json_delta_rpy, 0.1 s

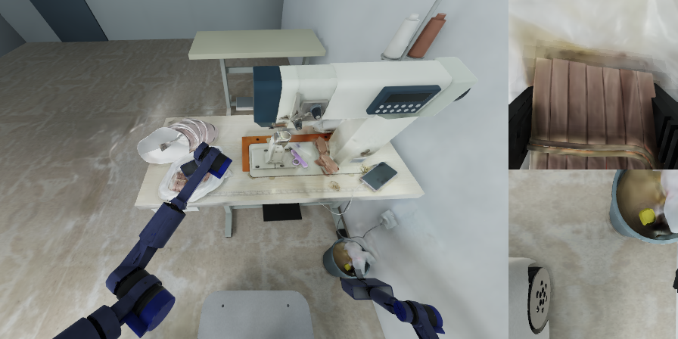R 334 -435 -273, 32 -1 -95, 0 -100 1, 82. L 726 224 32, 38 26 -89, 57 -82 0, 45. Camera 297 1 653, 57 0 -82, 0 -100 0

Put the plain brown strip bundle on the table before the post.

{"left": {"grip": 0.49}}
